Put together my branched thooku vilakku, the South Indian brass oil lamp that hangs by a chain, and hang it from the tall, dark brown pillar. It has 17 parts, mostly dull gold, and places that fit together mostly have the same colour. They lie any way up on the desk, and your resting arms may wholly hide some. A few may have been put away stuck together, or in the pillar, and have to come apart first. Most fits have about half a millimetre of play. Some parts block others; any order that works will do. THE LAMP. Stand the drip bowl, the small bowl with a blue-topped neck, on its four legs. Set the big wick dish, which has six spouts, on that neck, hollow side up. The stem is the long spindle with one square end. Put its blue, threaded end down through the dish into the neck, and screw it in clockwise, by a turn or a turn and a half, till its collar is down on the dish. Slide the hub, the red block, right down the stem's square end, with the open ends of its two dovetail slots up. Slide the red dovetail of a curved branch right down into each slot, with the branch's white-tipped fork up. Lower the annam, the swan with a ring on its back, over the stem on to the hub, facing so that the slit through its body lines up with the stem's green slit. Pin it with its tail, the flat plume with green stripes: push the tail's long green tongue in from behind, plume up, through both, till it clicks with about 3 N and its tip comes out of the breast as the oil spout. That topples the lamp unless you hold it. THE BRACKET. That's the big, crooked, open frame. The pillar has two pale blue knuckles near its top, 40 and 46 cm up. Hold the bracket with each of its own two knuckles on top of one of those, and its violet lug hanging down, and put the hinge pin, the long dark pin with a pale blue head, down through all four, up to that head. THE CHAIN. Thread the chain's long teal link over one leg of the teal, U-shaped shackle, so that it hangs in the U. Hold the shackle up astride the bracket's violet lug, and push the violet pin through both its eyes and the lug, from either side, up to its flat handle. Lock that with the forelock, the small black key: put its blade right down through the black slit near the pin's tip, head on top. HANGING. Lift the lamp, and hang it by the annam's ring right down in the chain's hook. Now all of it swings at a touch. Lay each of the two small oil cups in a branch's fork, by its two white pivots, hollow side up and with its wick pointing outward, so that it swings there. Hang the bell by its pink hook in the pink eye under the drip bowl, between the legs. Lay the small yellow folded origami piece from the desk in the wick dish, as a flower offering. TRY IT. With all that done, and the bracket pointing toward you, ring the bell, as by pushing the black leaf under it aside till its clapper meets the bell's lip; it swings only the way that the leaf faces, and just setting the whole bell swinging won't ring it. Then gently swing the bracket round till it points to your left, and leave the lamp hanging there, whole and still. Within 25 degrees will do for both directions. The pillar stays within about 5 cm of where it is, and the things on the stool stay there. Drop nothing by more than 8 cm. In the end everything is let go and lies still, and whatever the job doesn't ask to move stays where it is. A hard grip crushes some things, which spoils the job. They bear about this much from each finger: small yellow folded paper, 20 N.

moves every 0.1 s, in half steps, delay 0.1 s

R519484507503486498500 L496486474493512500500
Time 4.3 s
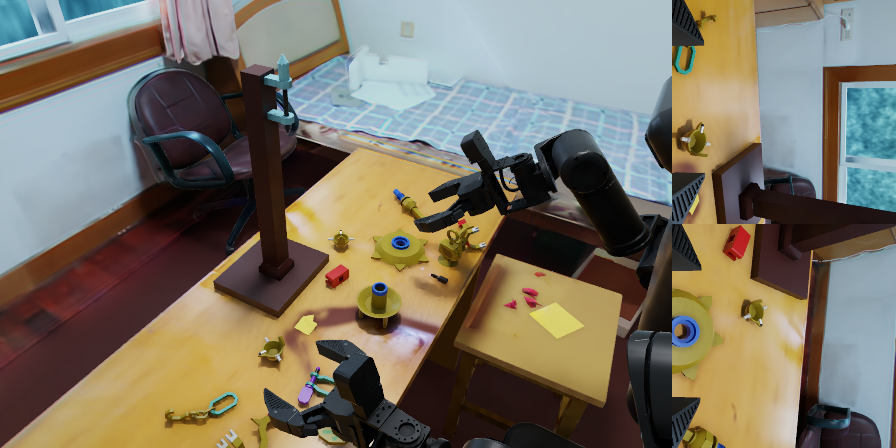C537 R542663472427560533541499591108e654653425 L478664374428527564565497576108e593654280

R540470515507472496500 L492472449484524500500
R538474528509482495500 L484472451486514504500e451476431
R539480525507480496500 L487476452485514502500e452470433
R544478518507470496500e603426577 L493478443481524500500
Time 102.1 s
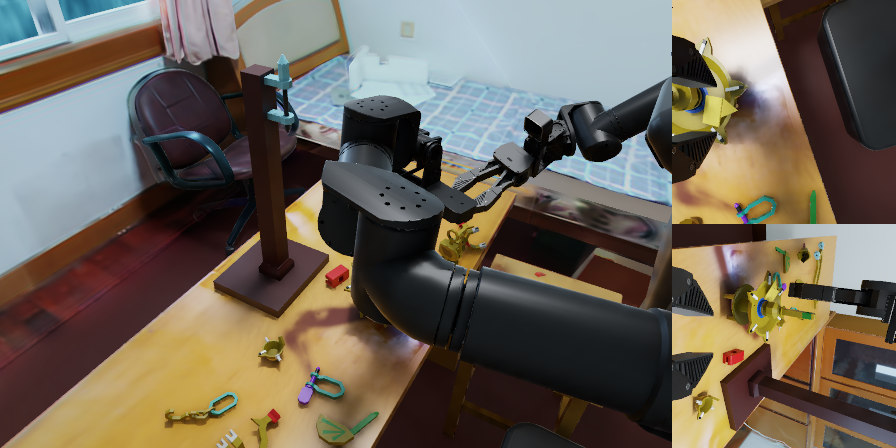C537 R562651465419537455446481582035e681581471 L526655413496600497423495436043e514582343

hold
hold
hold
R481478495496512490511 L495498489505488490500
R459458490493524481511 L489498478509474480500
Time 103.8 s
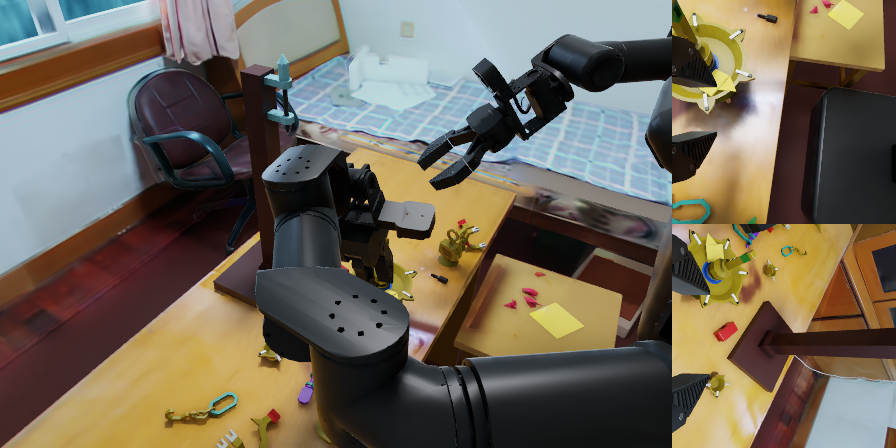C537 R540631459428568491493506600075e666583476 L519653401528593523470531410043e505589308

R439462476493526481500 L484502470510468478500
R437472477494526483500 L489502471510468478500
R443500479493526481500 L489502471510468478500
R444522478492526479500 L491502473510470478500
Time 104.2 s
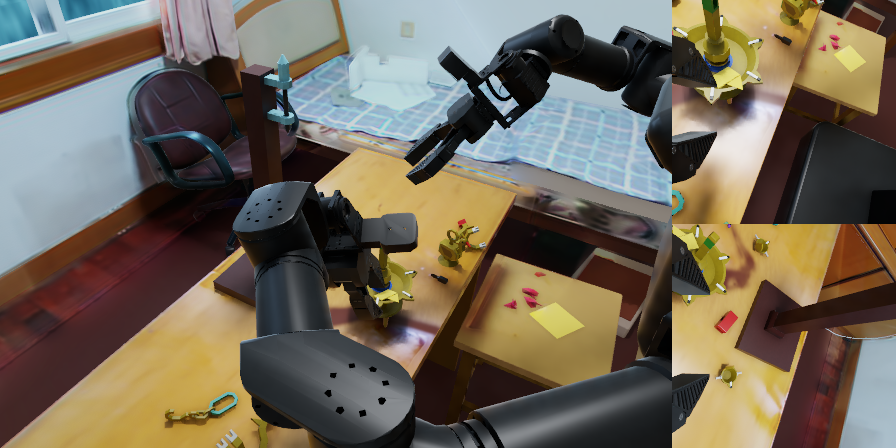C537 R530628457436577501513509599075e645591480 L516653396535587536495540408043e506591296

R453544480492524479500 L490502476506474480500
R458556481493522481500 L491504477506476482500
R467554485495518484500 L494502483508480486500
R469554484495516484500 L494504483506480487500
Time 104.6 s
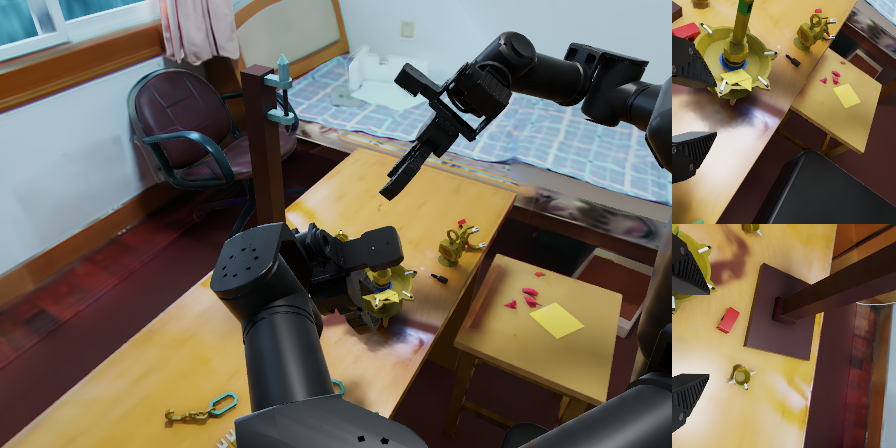C537 R522638453448585507531511595075e628596477 L514653392539579547517544412043e509593285

R467558488495520484500 L494502483505480485500
R467562488495520484500 L493502481507480484500
R468564487494518483500e444502478 L493502481507480484500
R468566487494520483500e443496476 L493504481505478485500
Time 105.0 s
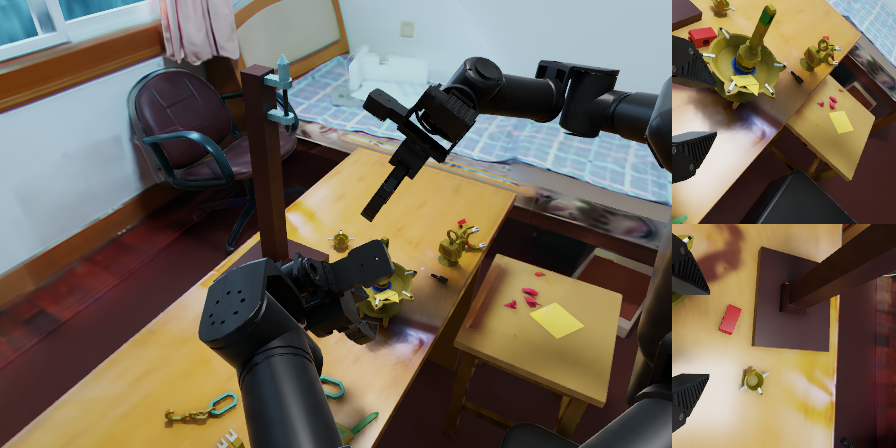C537 R515650451460591510545510589075e616600473 L512652389539572557534546418043e512594276

R468560489497520483500 L493504481505478485500
R469562488497520483500 L495504480507480484500
R467564488495520484500 L493504481507480484500
R468564487495520484500e439496462 L495506480505480485500
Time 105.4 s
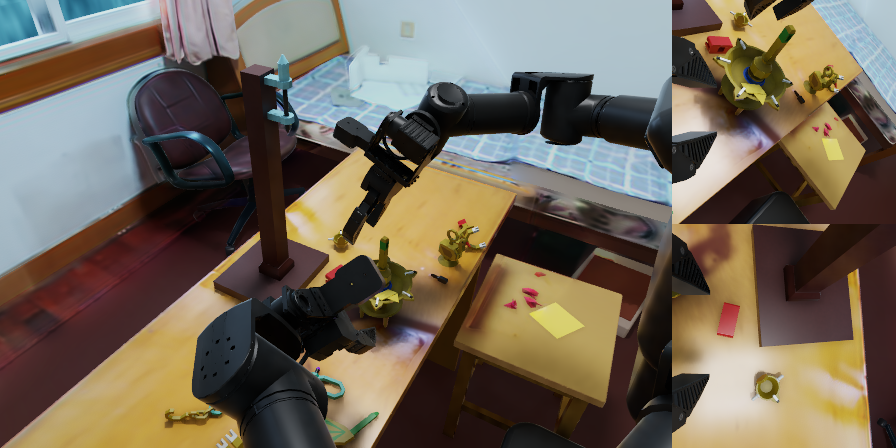C537 R508665448474596512561507579075e602601465 L509651385536564568553545429043e517594268

R471564487494520483500e438490456 L495506480505480485500
R468558494497520483500 L495506480506480482500
R468558494497520483500 L493506481504480484500
R480536494498512489500 L499506487502488492500
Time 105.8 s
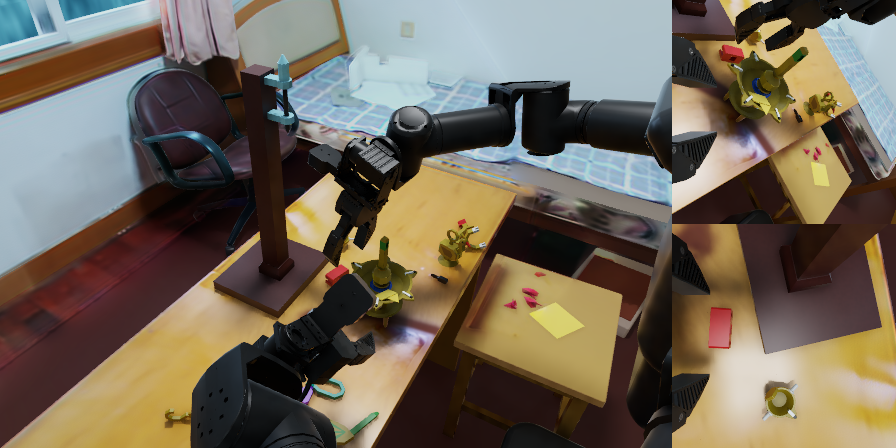C537 R502677446487598512571501570075e592601457 L507651381532558575567542439043e521594262

R492510498 L497504483504484488500
R498496501e499482505 L491502477509474480500
Re500480507 L488508470507468477500
R501496509 L491508470509470476500
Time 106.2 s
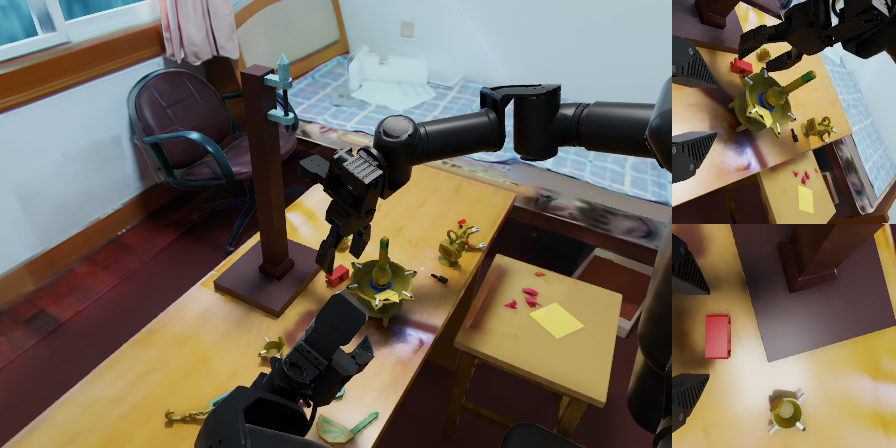C537 R501677446487598512572500570075e589600454 L505650378525550583581537454043e525593256

L493508474508474479500
L494510475506476482500
L497504480505482485500
L503506489502490492500
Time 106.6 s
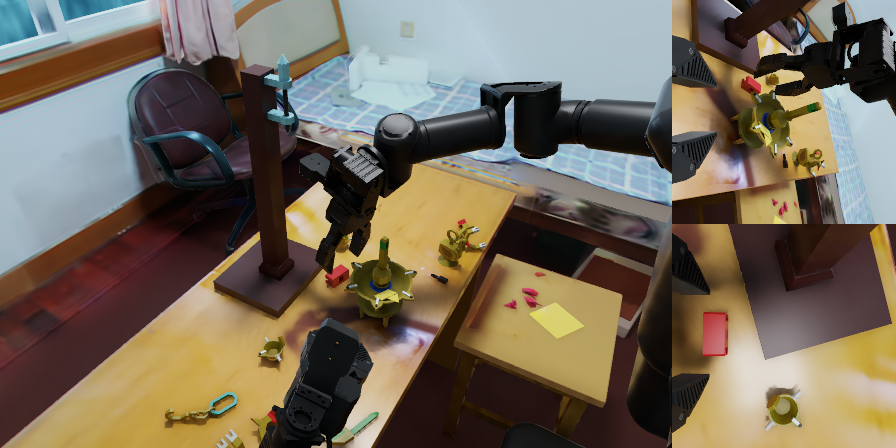C537 R501677446487598512572501570075e589599454 L502650373516542589592528471043e530592251

Re499484505 L500506493502492492500
Re499482505 L498504489504488491500
R499498503 L495506484503486489500
L498504485504486488500
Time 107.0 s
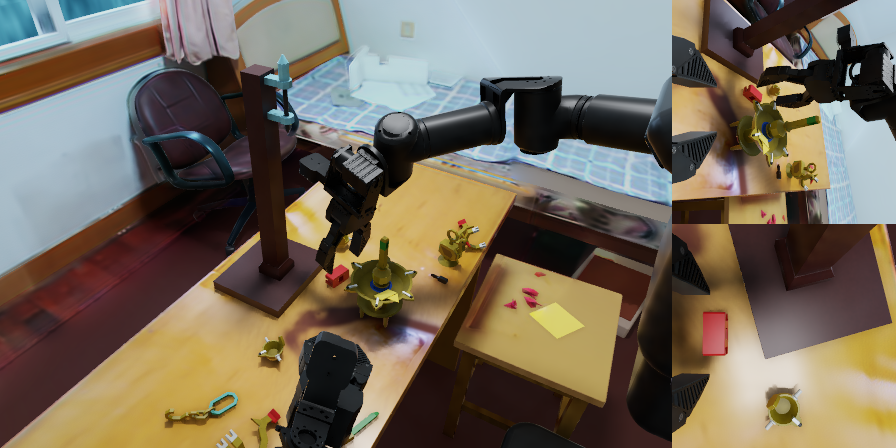C537 R501677447487598512572500570075e588597454 L501650371510538592596522480043e533591249

L499504491504490491500
L504508495500496496500
L504504500
L502504499
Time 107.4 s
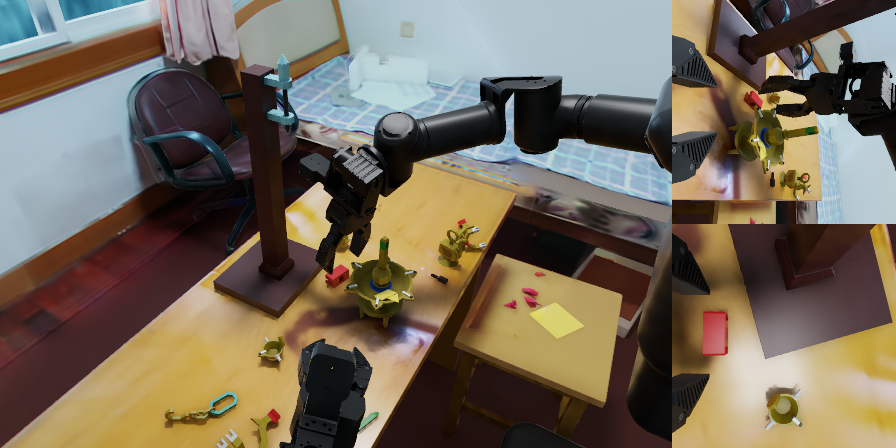C537 R501677447488598512572500569075e588597454 L501650370508537592597520484043e534591248

L502504499
hold
hold
hold
hold
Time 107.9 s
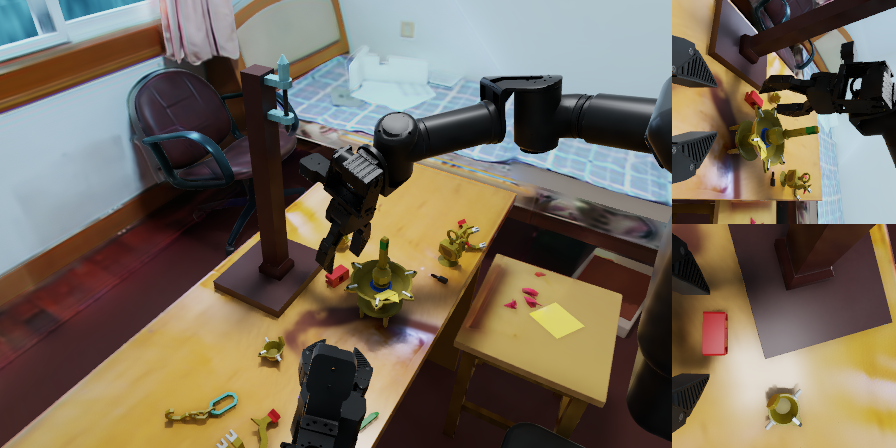C537 R501677446487598512572501569075e588597454 L501651370508538592597519484043e534591248

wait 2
R497520502500500500492
R494536506498500501492
R500544507500500500493
R502532508
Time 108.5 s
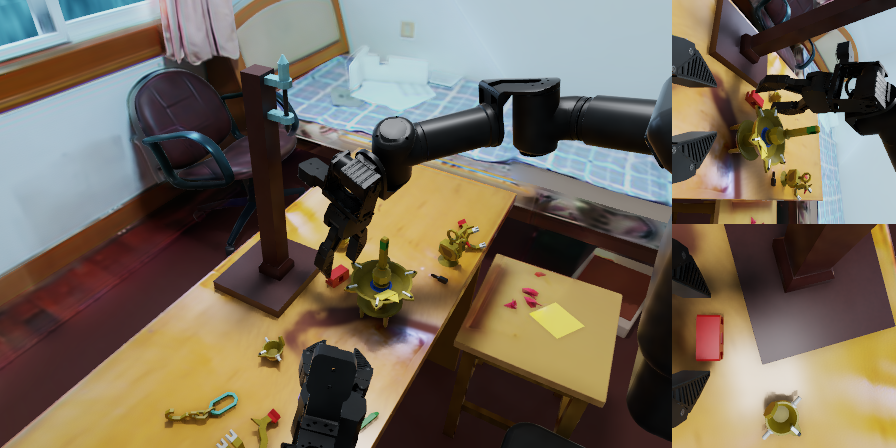C537 R500683447486598512572502570067e587598453 L501651370508538592597519484043e534591248

R502524503
R499522505
R500522504
R502518503
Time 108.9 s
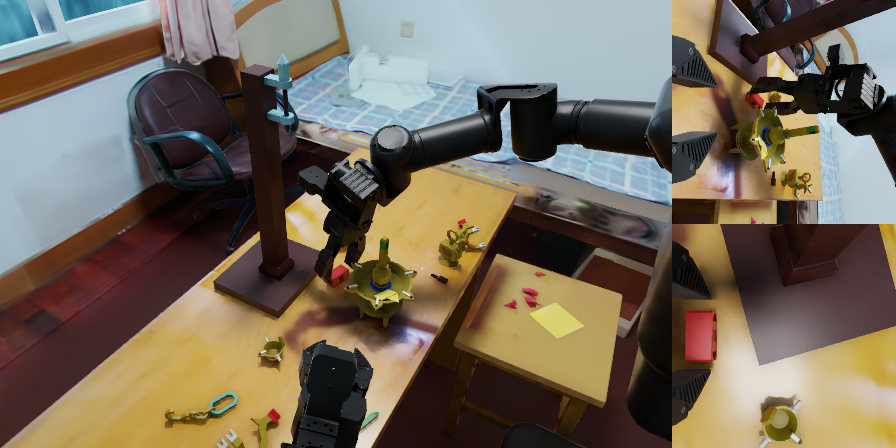C537 R499686447486598512572502570067e587600451 L501651370508538592597519484043e534591248

R502516503
R502518503
R500518504
R502516503
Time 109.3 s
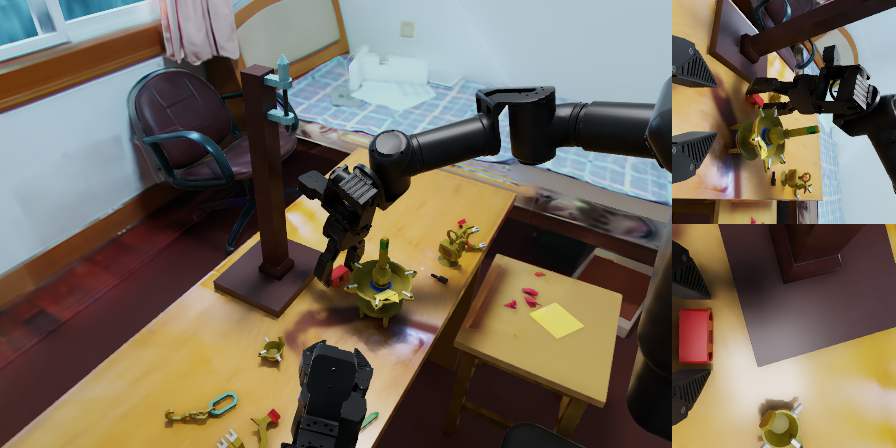C537 R499689448486598512572502570067e586600450 L501651370508538592597519484043e534591248

R502510503501500497460
R504506502501500497460
R501502502500500500460
R501502502500500500460
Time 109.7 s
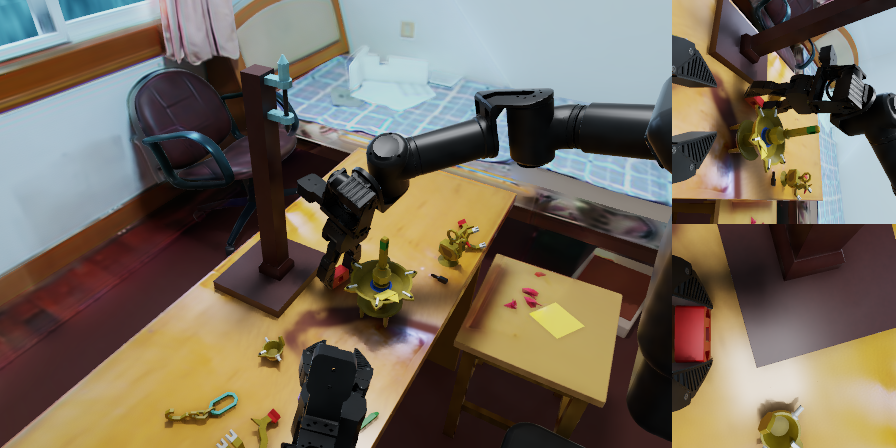C537 R499690448487598512572501570050e585601449 L501651370508538592597519484043e534591248

R502502503500500500460
R502502503500500500460
hold
hold
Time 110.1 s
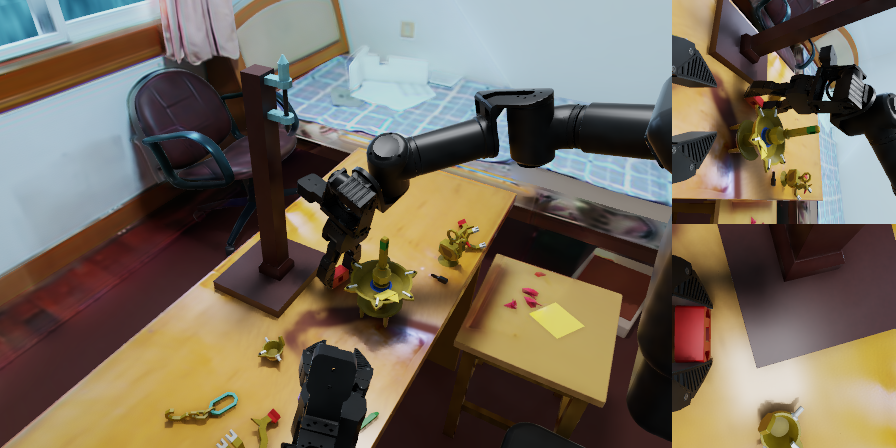C537 R499690448487598512572501570050e586600450 L501651370508538592597519484043e534591248

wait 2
R503460501
R503422501
R493398497506488510490
R496400490511476519490
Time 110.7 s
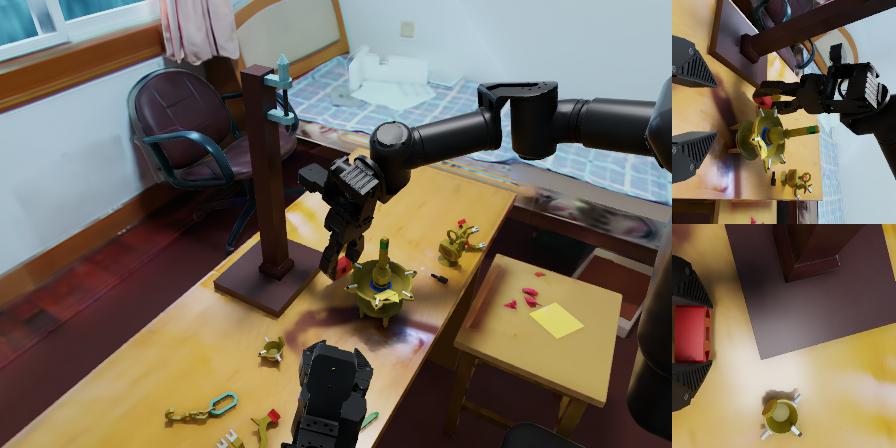C537 R500678448485598513569501572050e589597454 L501651370508538592597519484043e534591248

R504420488513470520490
R507434489514468522490
R508442486514468522490
R508446486514468519490
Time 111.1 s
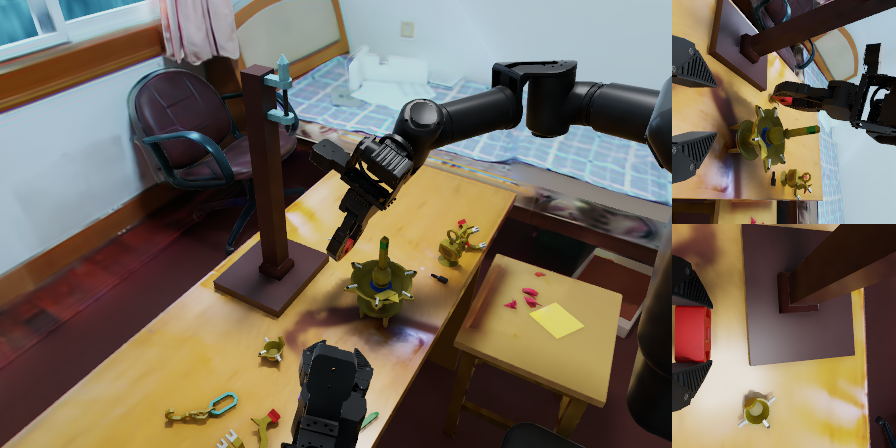C537 R502664445465592518548501587050e599592465 L501651370508538592597519484043e534591248

R506446487514468519490
R506446487515468521490
R509446488514468522490
R511446487513468520490
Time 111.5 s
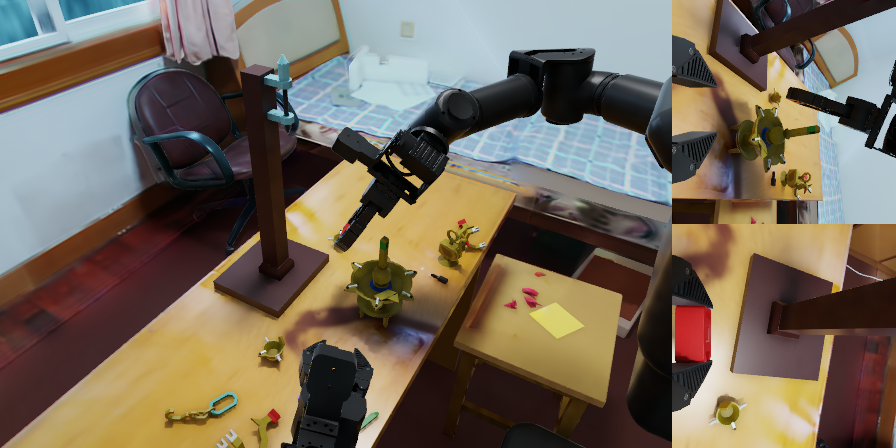C537 R504654443448584516526497596050e608589471 L501651370508538592597519484043e534591248

R510446489514470519490
R508446486515470521490
R508446486516470523490
R511446487515472524490
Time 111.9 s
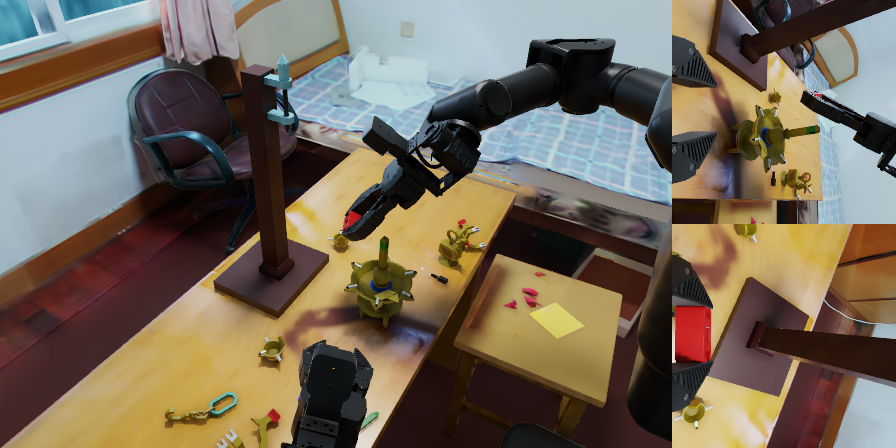C537 R505646440435575513508490599050e617587475 L501651370508538592597519484043e534591248

R514446484514476527490
R516448483516480530490
R517456478515488533490
R520464476512496535490
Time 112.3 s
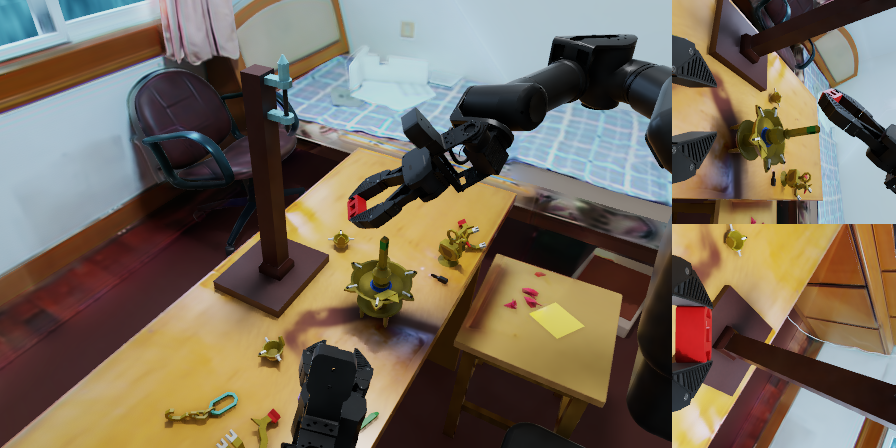C537 R508633437416553512499477597050e627589479 L501651370508538592597519484043e534591248

R522478475508504533490
R523486477505510532490
R522494475503514531490
R520502476500518531490
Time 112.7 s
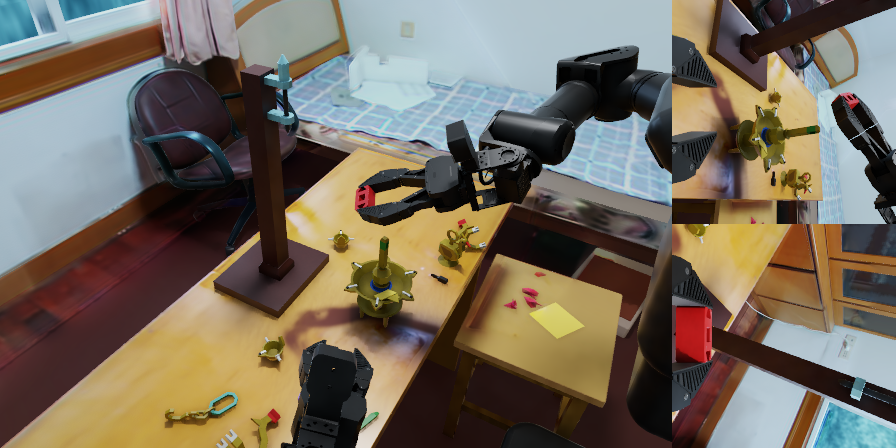C537 R511628435407529523515473595050e630597477 L501651370508538592597519484043e534591248

R518508472497520530490
R517512473495522526490
R516514476495522526490
R514510477495524526490
